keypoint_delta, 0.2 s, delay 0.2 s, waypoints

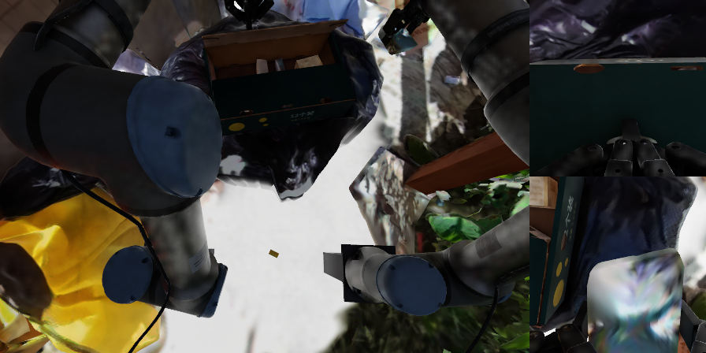R 367 562 573, -9 100 0, 90 8 43, 72. L -55 537 594, -9 100 0, 98 9 20, 0. Camera 1202, -2 96 27, 100 2 0

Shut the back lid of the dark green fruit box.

R500500500536503518464496482 L502515479503500502503500502
